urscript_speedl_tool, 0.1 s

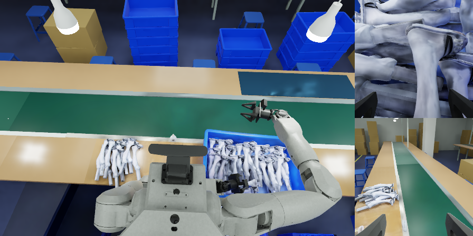R 391 956 678, -97 1 25, 25 0 97, 61. L 435 1337 359, 81 51 28, 16 26 -95, 75. Camera 1460, 0 84 54, 100 0 0

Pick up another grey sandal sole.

speedl(in_tool([0.000, 0.000, 0.000, 0.00, 0.00, 0.00]), a=5) # right
rq_move(78) # right
speedl(in_tool([0.110, -0.027, -0.092, 0.00, 0.00, 0.00]), a=5) # left
rq_move(40) # left
